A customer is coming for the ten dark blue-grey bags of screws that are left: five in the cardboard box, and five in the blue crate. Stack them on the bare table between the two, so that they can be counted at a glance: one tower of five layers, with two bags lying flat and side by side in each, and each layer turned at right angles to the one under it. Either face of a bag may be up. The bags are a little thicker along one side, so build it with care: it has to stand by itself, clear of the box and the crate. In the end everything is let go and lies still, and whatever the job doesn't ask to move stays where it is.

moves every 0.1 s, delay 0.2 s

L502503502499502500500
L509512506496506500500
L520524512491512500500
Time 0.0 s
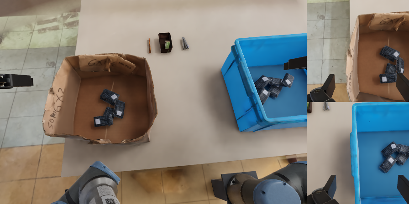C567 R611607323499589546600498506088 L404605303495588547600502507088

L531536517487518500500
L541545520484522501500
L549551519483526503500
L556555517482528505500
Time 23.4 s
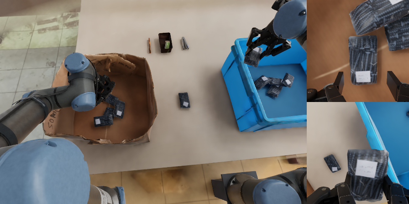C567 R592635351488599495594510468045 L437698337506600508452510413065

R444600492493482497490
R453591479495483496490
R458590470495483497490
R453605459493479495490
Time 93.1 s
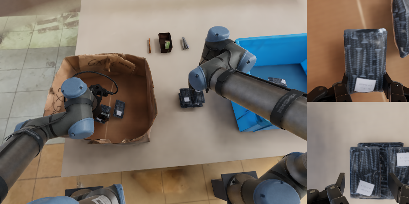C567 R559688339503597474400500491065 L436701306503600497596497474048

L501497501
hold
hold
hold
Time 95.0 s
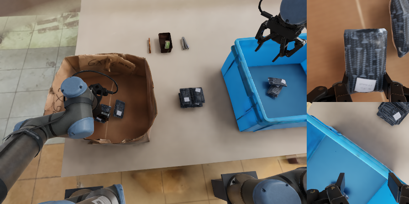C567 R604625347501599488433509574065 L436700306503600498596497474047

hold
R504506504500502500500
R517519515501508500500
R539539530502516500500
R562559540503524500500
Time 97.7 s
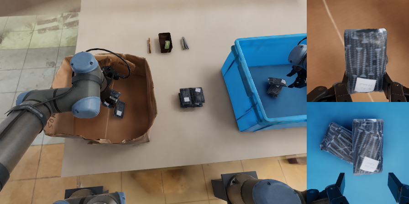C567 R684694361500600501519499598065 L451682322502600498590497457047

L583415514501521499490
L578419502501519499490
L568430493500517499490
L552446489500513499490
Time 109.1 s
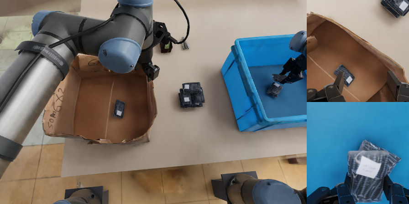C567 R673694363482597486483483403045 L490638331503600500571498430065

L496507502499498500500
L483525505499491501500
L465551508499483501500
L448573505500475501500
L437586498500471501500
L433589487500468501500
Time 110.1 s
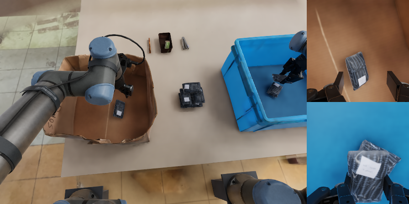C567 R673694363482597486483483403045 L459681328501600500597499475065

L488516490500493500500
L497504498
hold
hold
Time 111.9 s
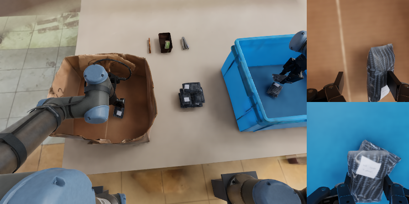C567 R673694363482597486483483403045 L450702321500600500600500492065

L492501500
L491501500
L492501500
L492501500
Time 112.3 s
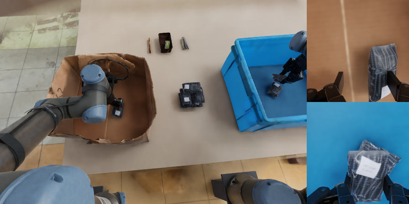C567 R673694363482597486483483403045 L447702321500600500600500492065

L493501500
L492501500
L492501500
L492501500
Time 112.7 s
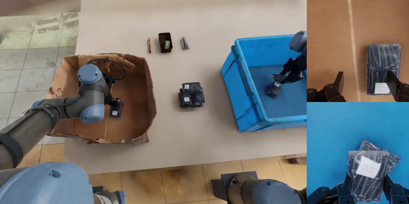C567 R673694363482597486483483403045 L444702322500600500600500492065

L493501500
L493501500
L495495500
L497489500
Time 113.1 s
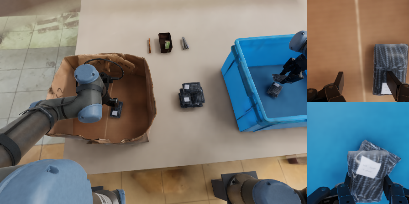C567 R673694363482597486483483403045 L441702322500600500600500492065

L500484500
L500487500
L504493499
L508497499
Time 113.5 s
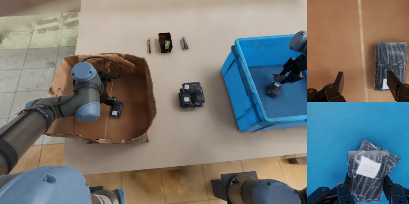C567 R673694363482597486483483403045 L441699322500600500600500492065

L511499499
L510499499
L509499499
L508499499
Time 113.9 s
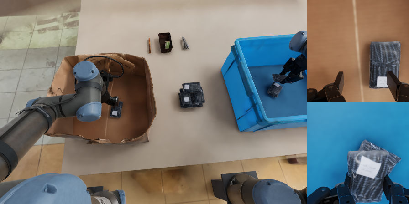C567 R673694363482597486483483403045 L443698321500600500600500492065

L507499500
L507499500
L506499500
L506500499
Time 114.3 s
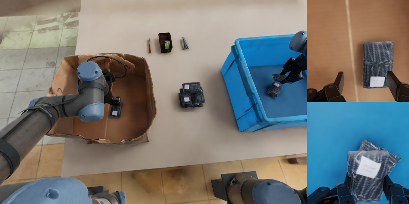C567 R673694363482597486483483403045 L446698321500600500600500492065

L505500499
L504500499
L504500499
L503500500
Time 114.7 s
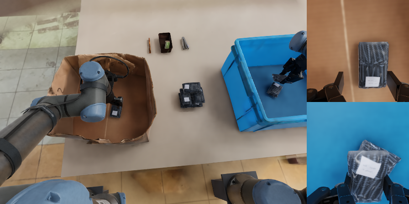C567 R673694363482597486483483403045 L448697321500600500600500492065

L504499500
L503499500
L503500499
L503500499
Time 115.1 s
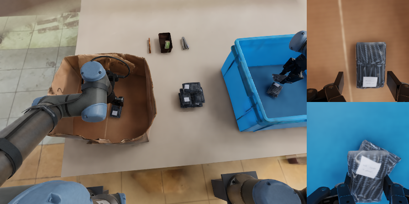C567 R673694363482597486483483403045 L449697321500600500600500492065

L503500499
L503500499
L503500500
L503500500
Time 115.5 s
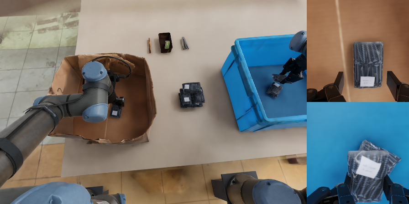C567 R673694363482597486483483403045 L450697321500600500600500492065

L503500500
L503500500
L502500500
hold
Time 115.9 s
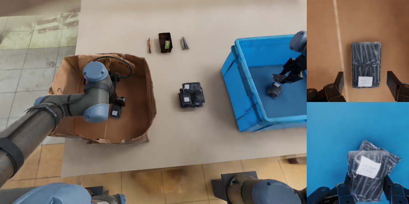C567 R673694363482597486483483403045 L451697321500600500600500492065

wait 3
R490489503
R462459509501498500490
R424417512502496500490
R391382505503494501490
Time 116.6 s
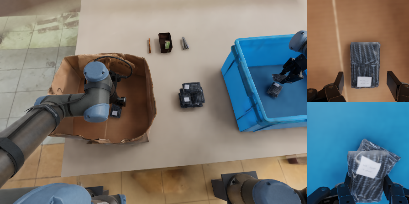C567 R673693363482597486483483403045 L452697321500600500600500492065

R423417499502496501490
R417412485502496501490
R409405467501496501490
R419415470501496501490
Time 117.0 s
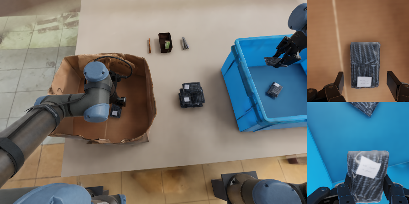C567 R640659365482597487489485402045 L452697321500600500600500492065

R436430462501496501490
R447441460501496501490
R446439458501496502490
R477473480
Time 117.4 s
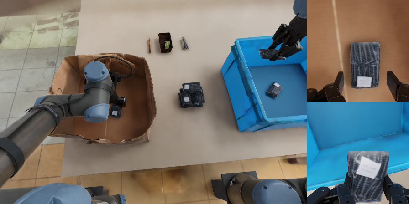C567 R613630352482597487494485401045 L452697321500600500600500492065

R494493495
hold
hold
hold
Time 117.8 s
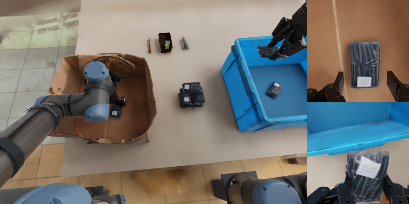C567 R604620344481597486497485401045 L452697321500600500600500492065

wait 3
R496504501
R485517505501499500490
R469535508
R453553509501497500490
R442566506501496500490
R434576499501495501490
R431580489501496501490
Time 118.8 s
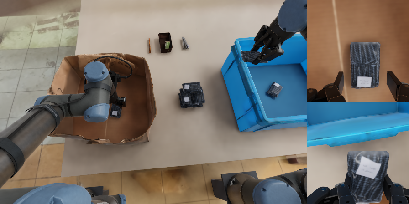C567 R591632347481597488499487401045 L452697321500600500600500492065

R432579479501496501490
R438575472500495501490
R448567467500495501490
R459557466500496501490
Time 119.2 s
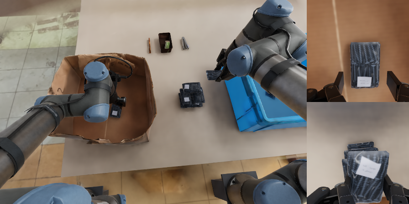C567 R567660342480597489505489401045 L452697321500600500600500492065

R471543470
R483527480
R493513491
R499504498
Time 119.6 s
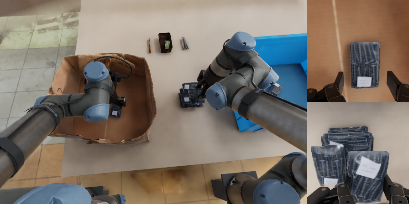C567 R552679331479597488509490401045 L452697321500600500600500492065

R501502500
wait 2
R500502499 L501506500500501499500
R500503499 L502511500500502498500
R499503499 L502514501500502497500
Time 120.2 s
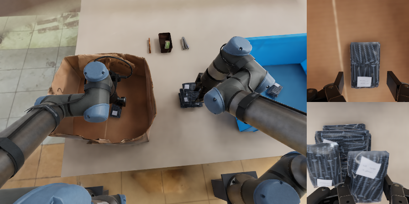C567 R551681330479597488509490401045 L452697321500600500600500492065

R500508499 L501515501
R500513499 L500516501
R500517499 L500516500
R500516500 L500515500
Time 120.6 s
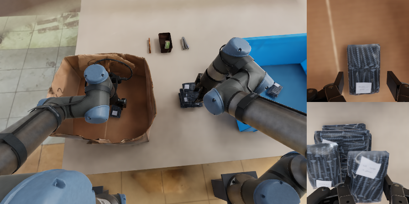C567 R551683329479597488509490401045 L452702321503600500599497490065

R500514499 L501514500
R500511499 L501511500
R500509499 L501508500
R500505500 L500503500500500500492
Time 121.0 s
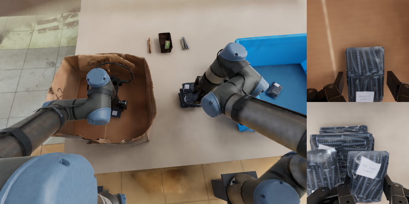C567 R551688329479597488509490401045 L452708321503600500599497490065

R501503500 L500500500500500500492
R501500500500500500514 L500497500500500500460
R501500500500500500508 L500496501500500500460
R500500499500500500508 L500496501500500500460
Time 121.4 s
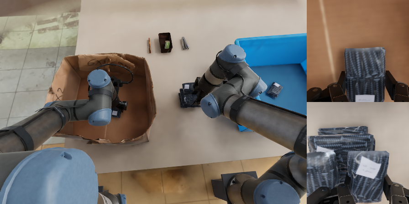C567 R551690329479597488509490401045 L452709321503600499599497490057

L500497501500500500460
R500494500 L500493501500500500460
R500488501 L500487501501500500460
R500483502 L500483502
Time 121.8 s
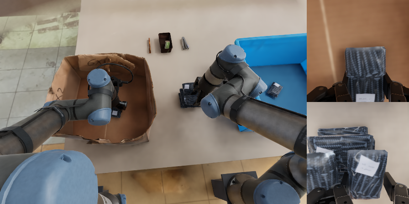C567 R551690329479597488509490401053 L452708321503600499599497490047

R500483502 L500483501
R500488502 L500488501
R499490501500500500512 L500489501
R499491501500500500512 L500489501
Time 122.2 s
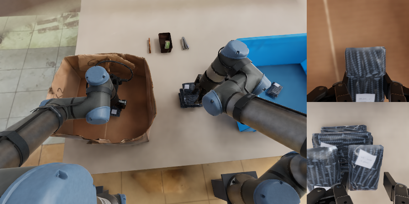C567 R551685330479597488509489401053 L452703321503600499599497490047

R499492501500500500511 L500491501
R500496501 L500495501
hold
hold
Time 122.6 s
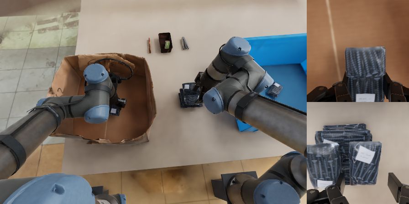C567 R551682330479597488509489401065 L452700321503600499599497490047

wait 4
R502497502
R509491507501497500500
R520482515502495500500
R532473521504492499500
R542464525504491499500
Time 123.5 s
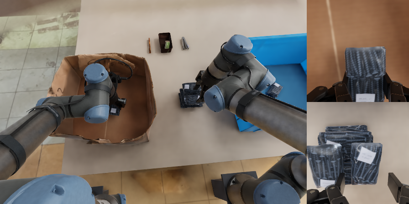C567 R553680332480597488511490401065 L452700321503600500599497490047

R551457525505489498500
R559451523504488498500
R565448518505486498500
R568446513504486498500
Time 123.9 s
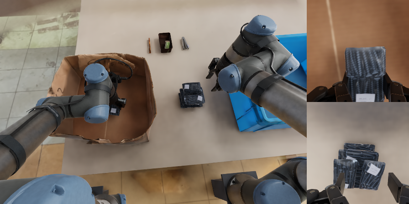C567 R569666340482598491523495403065 L452700321503600500599497490047

R568446506504487498500
R564448500502488498500
R558453494502489498500
R548461492501490498500
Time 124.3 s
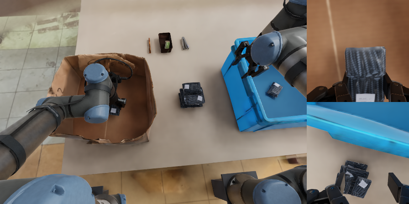C567 R593647345486599493539499408065 L452700321503600500599497490047

R537470492501493499500
R523482494501495499500
R510493497
R502499499
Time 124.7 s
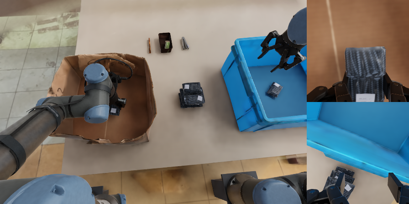C567 R610633343489599493549499413065 L452700321503600500599497490047

hold
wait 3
R503504503
R513516511501497500500
R528533521502493499500
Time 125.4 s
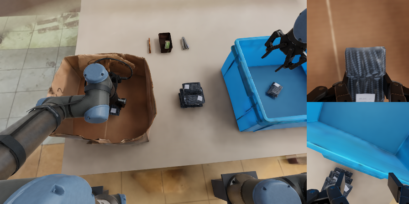C567 R611632342490599494551500414065 L452700321503600500599497490047

R543550529503490499500
R556563531503488498500
R567574529503486498500
R575581522503484497500
